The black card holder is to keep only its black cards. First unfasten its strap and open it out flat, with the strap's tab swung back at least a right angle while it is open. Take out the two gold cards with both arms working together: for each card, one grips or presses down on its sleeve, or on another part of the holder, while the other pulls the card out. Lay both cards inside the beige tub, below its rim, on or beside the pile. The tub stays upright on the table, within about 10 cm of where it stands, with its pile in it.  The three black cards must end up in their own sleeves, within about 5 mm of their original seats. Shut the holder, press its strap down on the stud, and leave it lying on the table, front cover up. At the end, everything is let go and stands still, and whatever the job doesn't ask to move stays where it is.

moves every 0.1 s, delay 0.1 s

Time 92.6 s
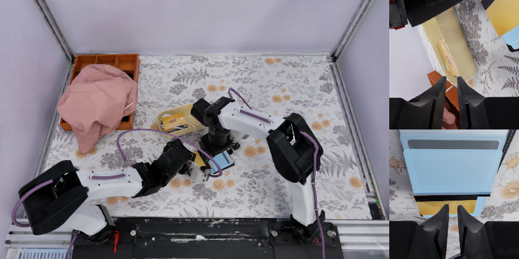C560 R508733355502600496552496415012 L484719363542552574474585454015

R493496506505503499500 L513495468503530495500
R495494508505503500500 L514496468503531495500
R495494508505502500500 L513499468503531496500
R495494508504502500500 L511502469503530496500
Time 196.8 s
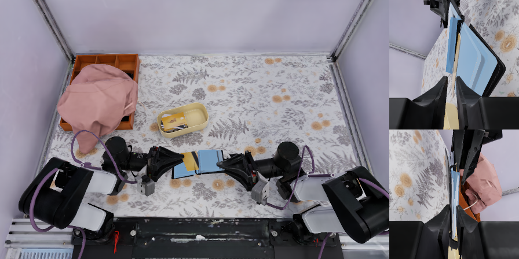C560 R514702332401502484492408538008 L488705342599502490493584447012

R500500502 L501499497
R500500502 L501499497
R500500502 L501499497
R500500502 L501499497501504503500
R500500502 L501499497501506507500
R500500502 L501499497501508510500
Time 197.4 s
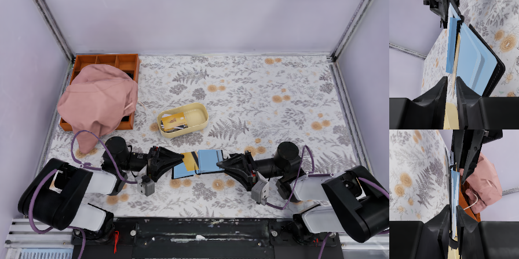C560 R513702333401502485492408538008 L488705342599503490492585447012

L501501497500510512500
R500502499 L503506495498509509500
R500503497 L504508491497508506500
R500503494498497499492 L505507488496507503500
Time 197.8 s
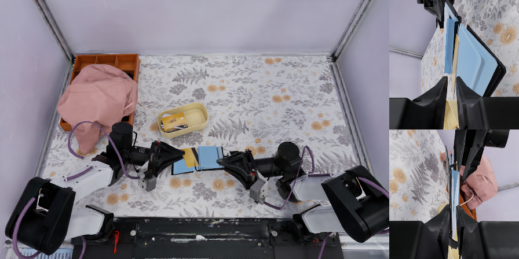C560 R513702335401502489494407537008 L489704344598513487482585451012

R500502494499497499492 L506505489497505501500
R500499495 L506501492497505500500
R500498496 L505500493497505500500
R500497496502497501492 L504499493498505499500
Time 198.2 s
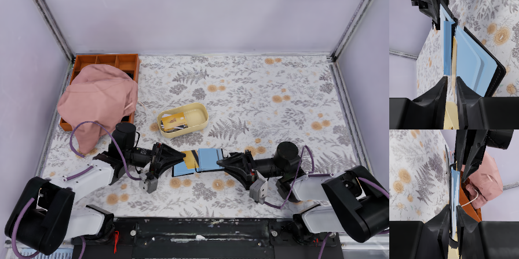C560 R514703334401503488493409540008 L489705343598515486480584450012

R499497496502497501492 L504499493498505499500
R499497496503497501492 L504498494498505499500
R499497496503498501492 L504498494498505499500
R499497496503497501492 L504498494498505499500
R499497496503497501492 L504498494498505499500
R499497496503498501492 L504498494498505499500
R499497496503498501492 L504498494498505499500
R500497496503498501492 L504498494498505499500
R499497496503498501492 L504498494498505499500
R499496496503497501492 L504498494498505499500
R499496496503497501492 L504498494498505499500
R499497496503497501492 L504498494498505499500
R499496496503498501492 L504497494498505499489
